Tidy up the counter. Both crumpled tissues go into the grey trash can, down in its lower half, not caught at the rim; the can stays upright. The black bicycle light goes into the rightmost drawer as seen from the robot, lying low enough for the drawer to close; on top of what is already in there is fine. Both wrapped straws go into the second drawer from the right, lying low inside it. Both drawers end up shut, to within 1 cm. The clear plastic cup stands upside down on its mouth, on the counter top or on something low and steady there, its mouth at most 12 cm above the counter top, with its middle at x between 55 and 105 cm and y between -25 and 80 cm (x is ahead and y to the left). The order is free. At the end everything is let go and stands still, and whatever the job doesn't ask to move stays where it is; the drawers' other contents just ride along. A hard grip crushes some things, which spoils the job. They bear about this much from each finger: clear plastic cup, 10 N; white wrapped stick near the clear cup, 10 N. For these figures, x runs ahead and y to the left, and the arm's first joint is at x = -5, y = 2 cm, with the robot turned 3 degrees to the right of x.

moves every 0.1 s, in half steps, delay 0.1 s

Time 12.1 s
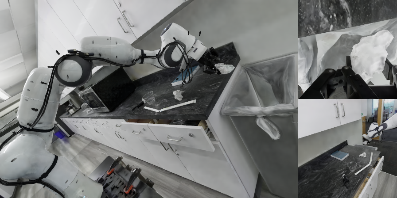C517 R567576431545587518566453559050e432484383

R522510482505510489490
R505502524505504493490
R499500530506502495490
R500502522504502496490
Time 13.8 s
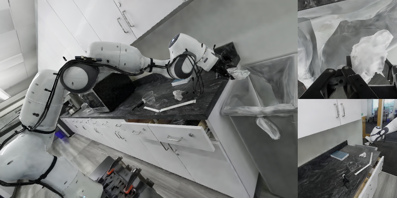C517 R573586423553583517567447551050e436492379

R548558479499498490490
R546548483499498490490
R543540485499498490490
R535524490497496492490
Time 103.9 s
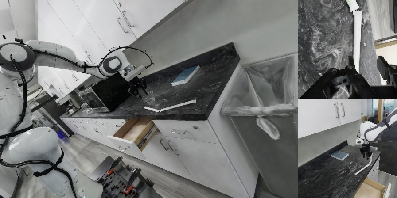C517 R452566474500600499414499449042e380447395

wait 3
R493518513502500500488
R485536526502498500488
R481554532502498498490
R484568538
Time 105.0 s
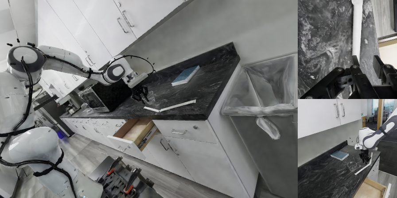C517 R448579478499600499414498448030e381452402

R507554511
R507544509
R507536509
R507532509
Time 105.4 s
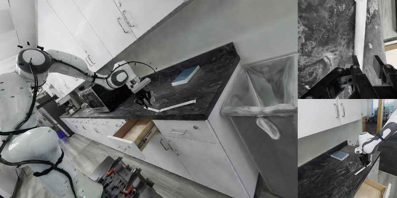C517 R448587478499600498414498448030e382456406

R505526510
R505524510
R505522510
R505522510
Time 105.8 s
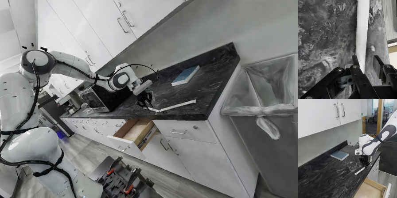C517 R448591478499600498414498448030e383457408

R505522510
R505520510
R505514510
R505508510
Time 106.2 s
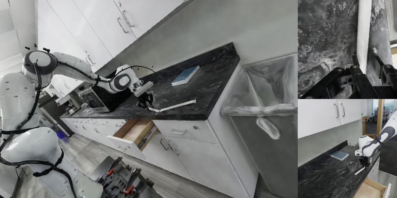C517 R448594478499600498414498448030e384459409

R505504508
R505502508
R503502506
hold
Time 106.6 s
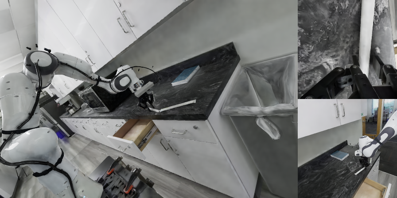C517 R448595479500600499414500448030e384459409

hold
hold
R498500496
R498500496
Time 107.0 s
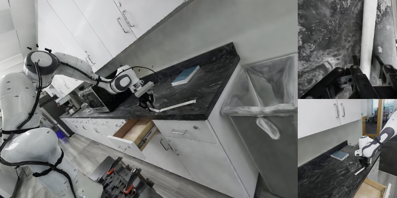C517 R449595480500600500414500448030e385459409

R498500496
R498500496
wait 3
R498498498498500500478
R498498498498500500478
R498498496498500500481
R498494496498500500491
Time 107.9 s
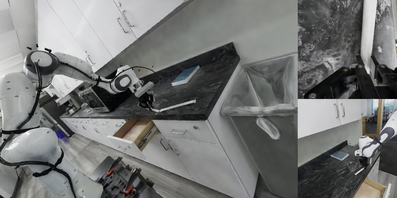C517 R449595480500600500414500448013e385459409

R498494496
R498494496
R498494496
R498494496
R498494496
R498494496
R498494496
R498494496
R498494498
R498470498
R498448498
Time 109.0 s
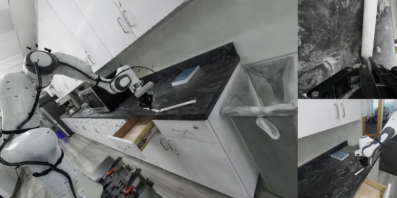C517 R448594480500600500414500448008e384458409

R496428498
R492418499
R482418500
R472422501
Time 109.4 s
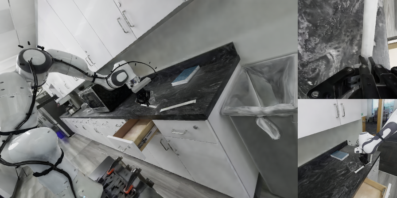C517 R448585480500600500415500447008e383455405

R464428502
R458432504
R458434504
R458434504
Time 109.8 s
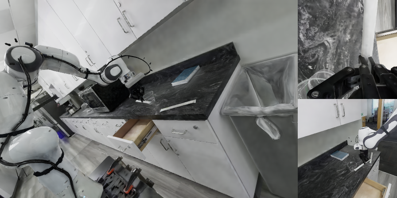C517 R443574481500600500415500447008e379450399

R472452501
R486472497
R497490494
R504500496
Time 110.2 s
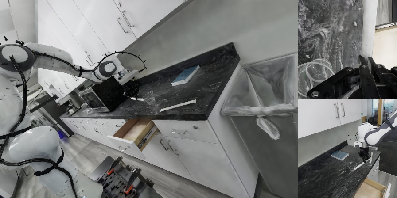C517 R438566482499600500415500447008e377446395

R504504498
hold
R502502504
R502500504
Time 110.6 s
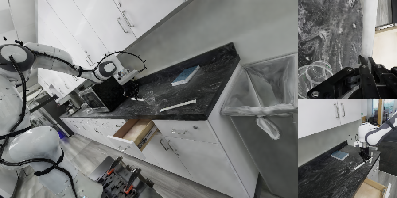C517 R438566481500600500414500448008e377446394

R502502504
R504502504
R504502504
R504502504
R502502504
R481510508500496500500
R459520514500494500500
R440526518500490500500
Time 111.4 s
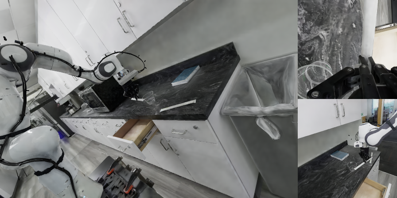C517 R437567482500600499415500448008e376446395

R428532520502490500500
R425534518504490500500
R427534518504490500500
R429534516504490498500
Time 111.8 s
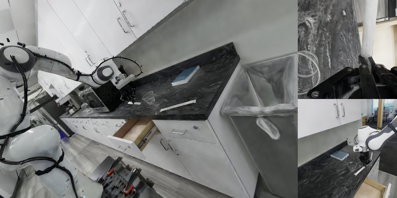C517 R427571484499600498417498444008e374447396

R429534518504490498500
R429534518506490497500
R429534518506490499500
R429534518506490499500
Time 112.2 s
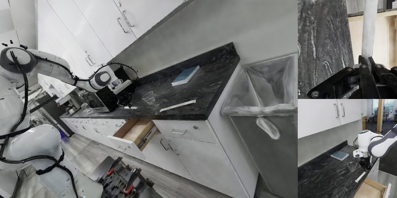C517 R416575487499600497421498439008e372447397

R431532517506490499500
R430532520506490499500
R430532520506490499500
R428534520506490499500
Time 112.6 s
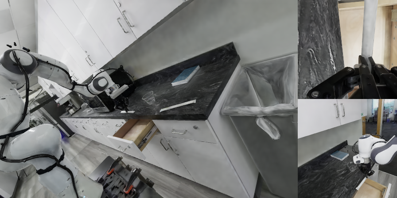C517 R405580489499600498424498435008e369448399

R430534520504490500500
R429536518504492500500
R432538519506492499500
R443550516506494499500
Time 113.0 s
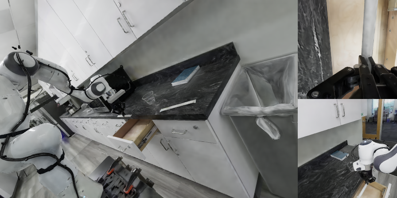C517 R394584492499600497428498431008e367449402

R453560513506494499500
R473572509
R487580507
R495584507
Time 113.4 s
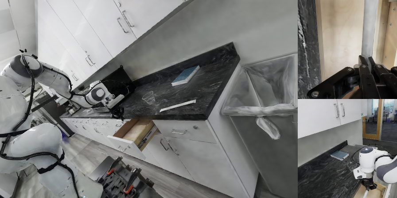C517 R388592493500600498431499428008e365452406

R497586506
R497586508506502503500
R497584512506502503500
R497584514506502503500
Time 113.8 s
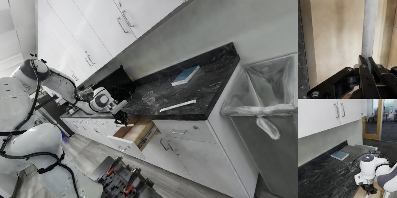C517 R387605492502600497431499428008e365458413

R500582516507502505500
R500582518507500505500
R500578518507500505500
R500560518507500505500
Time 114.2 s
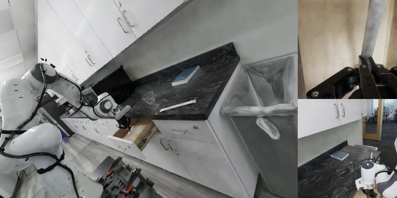C517 R387617491502600497430499428008e365465419

R500552518507500505500
R498542516507500505500
R498536516507498505500
R497530514507498505500
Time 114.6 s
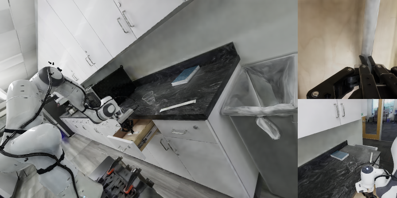C517 R387624492502600497430499429008e366470423

R499528514507498505500
R499524514507500505500
R499524514507500505500
R499524514509500505500
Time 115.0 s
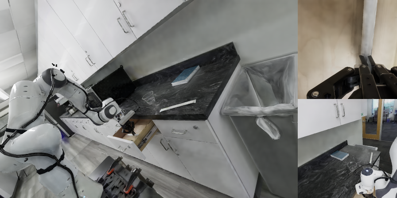C517 R387628492502600496430499429008e366473425

R497522512509498505500
R497516512507498505500
R499510510507498505500
R499504512507500505500
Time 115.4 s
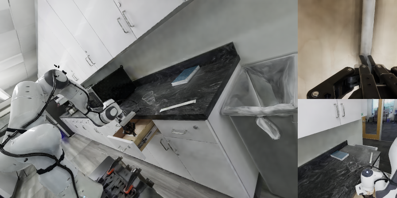C517 R387631492502600497430499429008e366475426

R499502512507500505500
R499502510507500505500
R497502510507500505500
R499504508505500506500
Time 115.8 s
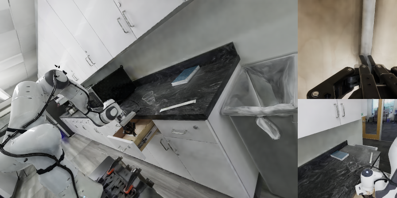C517 R387631493502600498430500429008e367475426

R500502504
hold
hold
hold
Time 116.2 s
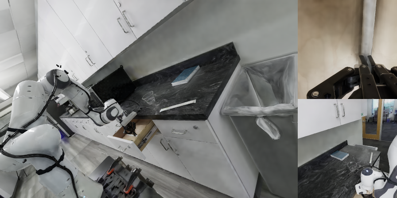C517 R387631493500600499430499429008e369475426

hold
hold
hold
hold
R500500500500500498516
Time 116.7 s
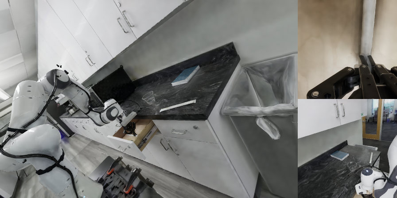C517 R387631494499600500430499429008e369475426

R500500500500500498516
R500500500500500498514
hold
hold
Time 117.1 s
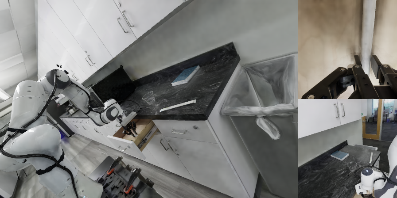C517 R387631494499600500430499429024e369475426

hold
hold
hold
hold
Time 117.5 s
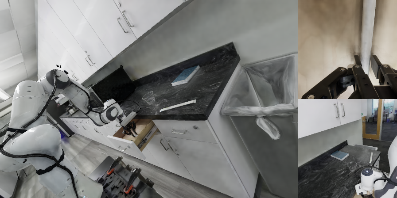C517 R387631494500600500430500428024e368475426

hold
hold
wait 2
R500476500
R500452500
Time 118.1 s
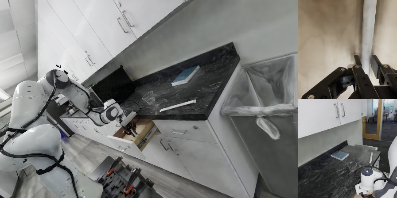C517 R387631494500600500430500428024e368475426

R498428498
R497410494
R494394485
R493382477
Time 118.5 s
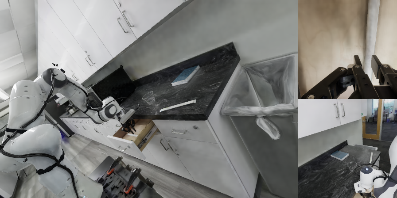C517 R388624497501600502430502429024e367472424

R493360471494498503500
R495342468494498503500
R504332459494498503500
R515330452494498501500
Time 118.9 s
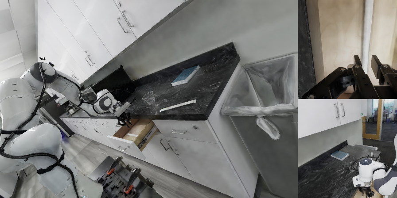C517 R388607498500600502430502429024e366461416

R544344437494496501500
R566358425494494501500
R584372417494492501500
R591380414494490501500
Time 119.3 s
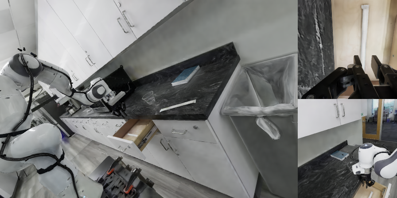C517 R395585495501600502430502429024e367450403

R591392414494488503500
R590404416496488502500
R582428421496486502500
R577448426496486500500
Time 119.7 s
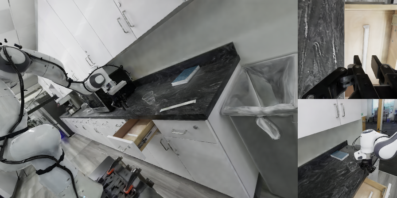C517 R410570487501600502431502428024e370444392

R571470430496486500500
R565484435494486501500
R566490437494486503500
R566490437494486503500
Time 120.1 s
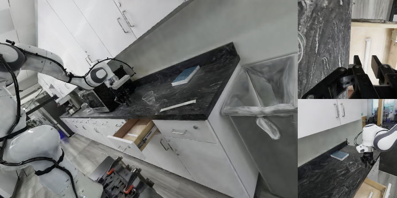C517 R421566480501600502433502426024e373442387

R566490439496486502500
R566490441496486502500
R564490443496486502500
R562490443496488502500
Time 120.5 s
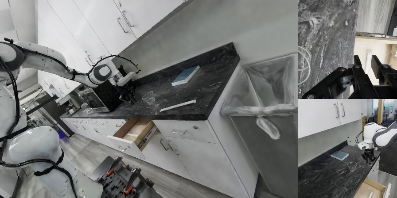C517 R432566474501600501436502424024e375442386

R563492445496488502500
R565492447496488502500
R565492451496486504500
R567492453496486504500
